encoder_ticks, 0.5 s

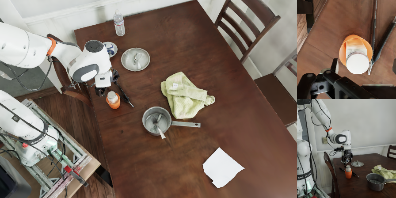R joints 7 -7 -24 -155 -5 149 75, 391 -115 154, 0 0 -100, 100 5 0, 88. Camera 109 -629 1123, 34 30 -89, 64 -76 0
2128,1964,1776,287,1995,3738,2903,88

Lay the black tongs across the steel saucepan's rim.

2182,2143,1872,404,2123,3790,3085,88
